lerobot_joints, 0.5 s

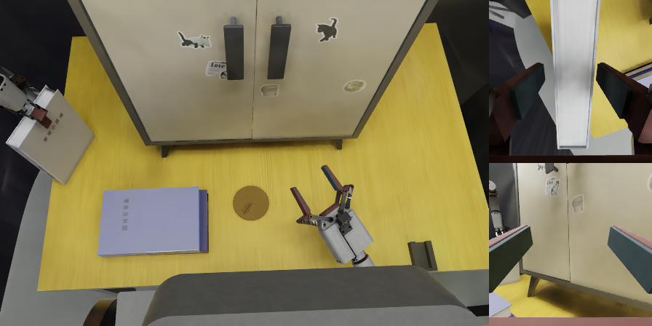R joints 69 -82 -102 -92 -24 -45 30, 342 -116 268, 78 51 36, 56 -83 -3, 77. L joints -115 -61 105 -106 -38 115 0, 522 505 231, 9 -4 -100, -40 -92 0, 57. Camera 50 29 1076, 38 -1 -93, -3 -100 0
{"right_j1.pos": 69.4, "right_j2.pos": -82.0, "right_j3.pos": -101.7, "right_j4.pos": -92.3, "right_j5.pos": -23.8, "right_j6.pos": -45.1, "right_j7.pos": 29.6, "right_grip.pos": 98, "left_j1.pos": -115.4, "left_j2.pos": -61.2, "left_j3.pos": 104.9, "left_j4.pos": -105.8, "left_j5.pos": -38.0, "left_j6.pos": 115.1, "left_j7.pos": -0.1, "left_grip.pos": 73}

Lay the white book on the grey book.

{"right_j1.pos": 69.4, "right_j2.pos": -82.0, "right_j3.pos": -101.7, "right_j4.pos": -92.3, "right_j5.pos": -23.8, "right_j6.pos": -45.1, "right_j7.pos": 29.6, "right_grip.pos": 100, "left_j1.pos": -115.1, "left_j2.pos": -61.3, "left_j3.pos": 105.0, "left_j4.pos": -105.6, "left_j5.pos": -38.0, "left_j6.pos": 114.8, "left_j7.pos": 0.1, "left_grip.pos": 0}
